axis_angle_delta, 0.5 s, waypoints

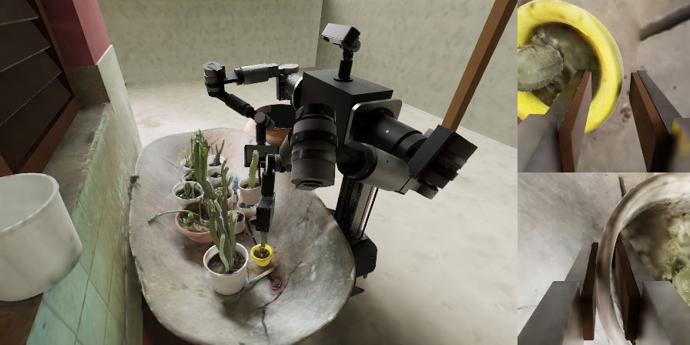R 332 33 156, 22 67 -71, 97 -21 10, 9. L 405 246 73, 15 25 -96, -48 -82 -30, 20. Camera 630 815 791, -28 -78 -56, -94 34 0

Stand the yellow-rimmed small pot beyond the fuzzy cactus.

right position: 0.0 -0.1 0.0; rotation: 0.40 0.01 -0.92 0.1; gripper: 0.0
left position: 0.2 0.3 -1.2; rotation: -0.28 0.36 0.89 1.1; gripper: 0.0
